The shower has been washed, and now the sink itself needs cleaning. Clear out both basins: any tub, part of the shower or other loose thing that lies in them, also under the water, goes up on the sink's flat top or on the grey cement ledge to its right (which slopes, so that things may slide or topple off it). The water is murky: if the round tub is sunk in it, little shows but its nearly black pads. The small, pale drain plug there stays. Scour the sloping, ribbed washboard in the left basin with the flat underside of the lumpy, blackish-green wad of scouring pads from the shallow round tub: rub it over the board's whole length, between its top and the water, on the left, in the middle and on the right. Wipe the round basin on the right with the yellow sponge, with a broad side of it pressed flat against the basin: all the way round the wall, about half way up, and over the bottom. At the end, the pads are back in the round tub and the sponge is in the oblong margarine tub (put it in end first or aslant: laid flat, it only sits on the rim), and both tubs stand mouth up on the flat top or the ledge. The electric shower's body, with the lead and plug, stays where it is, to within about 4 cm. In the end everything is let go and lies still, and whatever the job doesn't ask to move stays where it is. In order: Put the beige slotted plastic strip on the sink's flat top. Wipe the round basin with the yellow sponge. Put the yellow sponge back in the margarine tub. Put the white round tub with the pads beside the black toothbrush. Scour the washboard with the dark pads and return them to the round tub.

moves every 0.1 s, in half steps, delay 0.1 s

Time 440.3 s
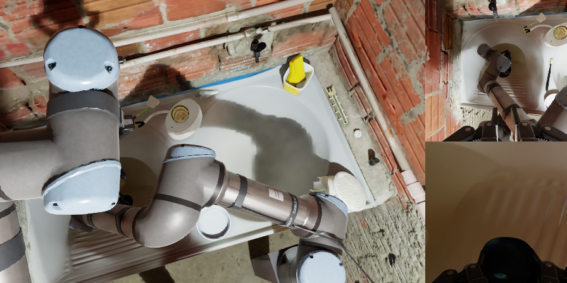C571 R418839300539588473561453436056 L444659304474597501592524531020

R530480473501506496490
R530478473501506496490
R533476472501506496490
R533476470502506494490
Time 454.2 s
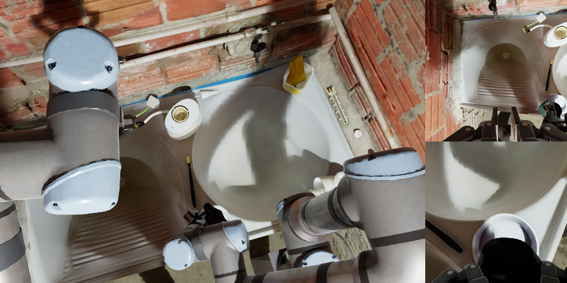C571 R499784280523593530572505431056 L444659304474597501592524531020

R528516533
R527522530
R525526530
R526530528
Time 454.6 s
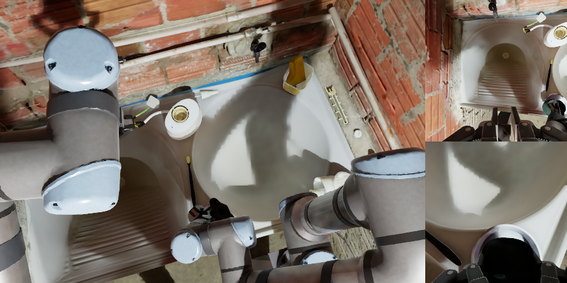C571 R503786284522593530573506431056 L444659304474597501592524531020

R526532528
R524532527
R519534522
R513536514
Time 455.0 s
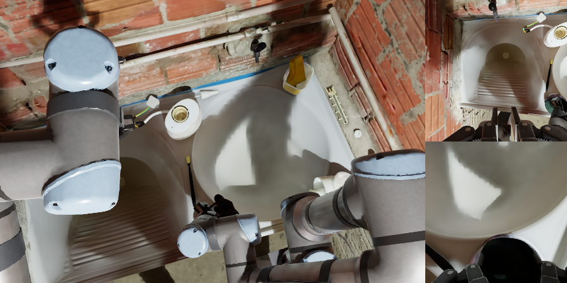C571 R505789287521593530573506431056 L444659304474597501592524531020

R508530508
R503524503
R501518502
R501512502
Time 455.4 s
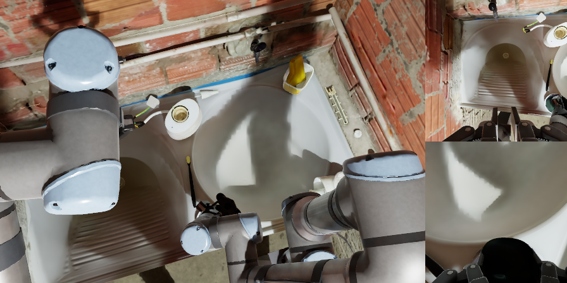C571 R506793288521593530573506431056 L444659304474597501592524531020

R501508502
R502506501500500500526 L500500500500500500540
R502504501500500500526 L500500500500500500540
R500502500500500500526 L500500500500500500540
